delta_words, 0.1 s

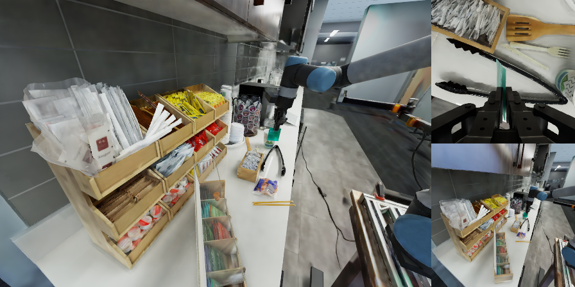R 303 292 725, -4 100 9, 5 -9 100, 4. Camera 504, 1 47 88, 100 -2 0

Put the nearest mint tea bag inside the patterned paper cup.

R right 26 down 2 away 73 tipnear 1 cw 20 close 3
